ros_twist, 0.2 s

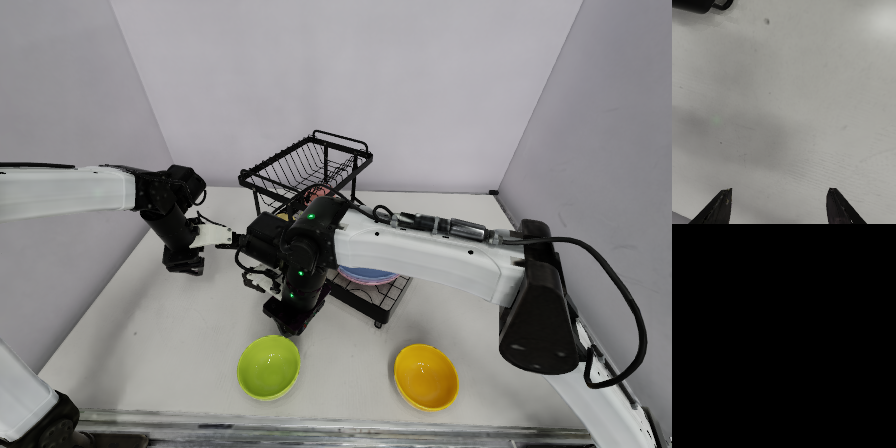R 185 82 112, 1 23 -97, -87 49 11, 32. L 349 316 93, 25 1 -97, -95 -22 -24, 59. Camera -90 4 591, 76 0 -66, 2 -100 1

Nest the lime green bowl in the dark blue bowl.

right_twist: {linear: {x: 0.000, y: 0.001, z: -0.011}, angular: {x: 0.00, y: 0.00, z: 0.00}}
right_gripper: {position: 0.032}
left_twist: {linear: {x: 0.000, y: 0.000, z: 0.000}, angular: {x: 0.00, y: 0.00, z: 0.00}}
left_gripper: {position: 0.060}
